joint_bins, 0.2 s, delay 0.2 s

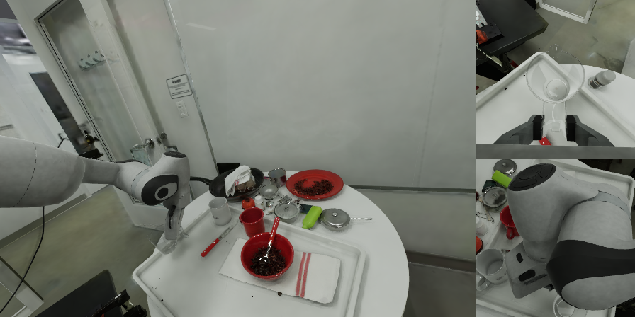R joints -42 58 33 -81 -18 118 -84, 653 -165 132, -16 27 -95, 86 51 0, 25. Camera 301 -678 568, 80 46 -38, 40 -89 -22

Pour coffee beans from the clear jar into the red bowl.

129 133 128 133 128 125 127 59
